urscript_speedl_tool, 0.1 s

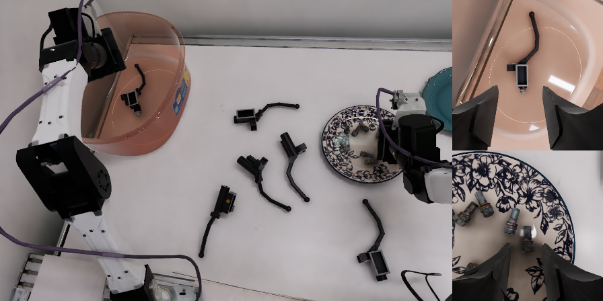R 265 844 383, 2 63 78, 100 -1 -2, 34. L -416 687 574, -17 74 65, 96 -1 27, 51. Camera 876, -15 90 42, 99 16 0

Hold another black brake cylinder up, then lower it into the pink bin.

speedl(in_tool([0.000, 0.000, 0.000, 0.00, 0.00, 0.00]), a=5) # right
rq_move(152) # right
speedl(in_tool([0.044, 0.031, -0.091, -0.03, 0.21, -0.02]), a=5) # left
rq_move(104) # left
